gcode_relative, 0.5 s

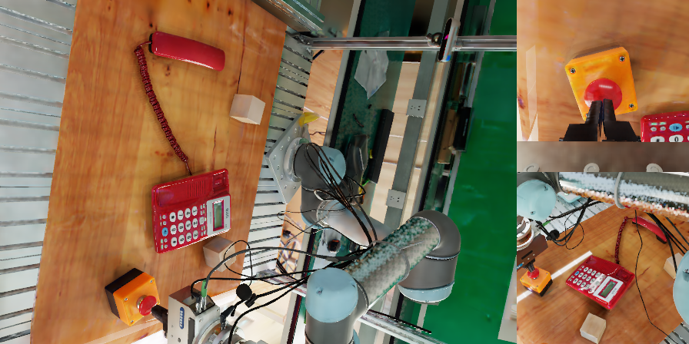R 590 318 112, 0 0 -100, 16 -99 0, 0. Camera 1078 -49 643, -81 9 -58, -58 -17 79

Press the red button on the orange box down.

G91 G1 X-0.3 Y-0.1 Z-8.2
